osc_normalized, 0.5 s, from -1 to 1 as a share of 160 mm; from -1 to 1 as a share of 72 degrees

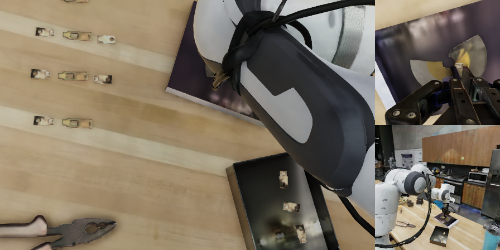R 597 -72 35, 1 -3 -100, 58 82 -2, 11. Camera 297 206 695, 27 -27 -92, -7 -96 26

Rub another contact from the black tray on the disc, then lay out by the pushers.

[-0.018, -0.111, 0.000, -0.007, -0.004, -0.676, 1.00]
